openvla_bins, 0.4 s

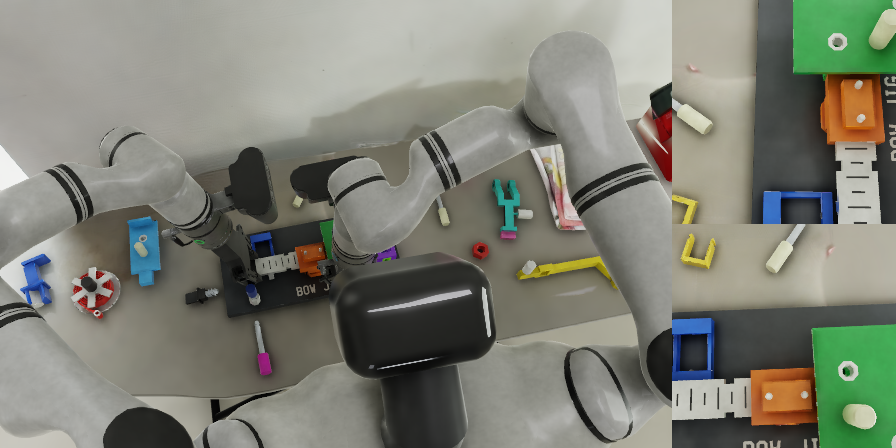R 17 81 874, -4 32 95, 98 -19 10, 20. L -131 66 893, 25 41 88, 22 86 -46, 32. Camera 870, 0 -48 -88

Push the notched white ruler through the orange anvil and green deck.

128 128 128 128 128 128 0 126 124 119 128 128 128 131
